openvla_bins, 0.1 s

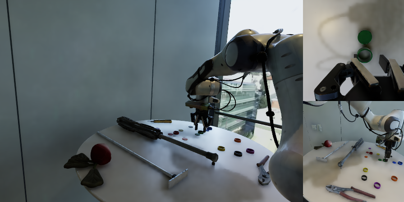R 296 174 1012, -4 99 17, -70 -15 70, 52. Camera 347, 4 -99 -16

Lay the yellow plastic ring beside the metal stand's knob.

130 123 115 128 128 128 151
